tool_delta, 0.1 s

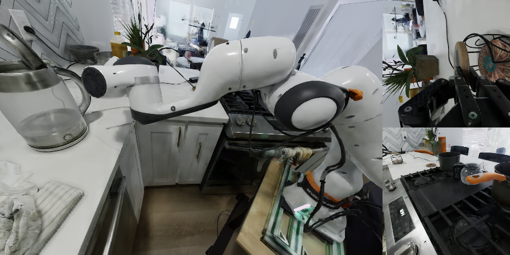R -186 258 620, 8 34 94, -2 94 -34, 10. Camera 382, 9 62 78, 99 -15 0

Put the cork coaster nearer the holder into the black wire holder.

R502523512505500501490
